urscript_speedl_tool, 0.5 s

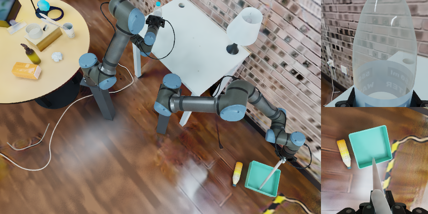R 912 1453 268, 24 95 -21, 77 -31 -55, 15. L 58 1280 1287, 19 29 94, 98 0 -20, 67. Camera 2200, 6 92 40, 100 -6 0

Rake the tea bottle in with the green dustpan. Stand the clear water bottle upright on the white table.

speedl(in_tool([0.000, 0.000, 0.000, 0.00, 0.00, 0.00]), a=5) # right
rq_move(254) # right
speedl(in_tool([-0.006, 0.004, 0.032, 0.01, 0.00, 0.00]), a=5) # left
rq_move(178) # left
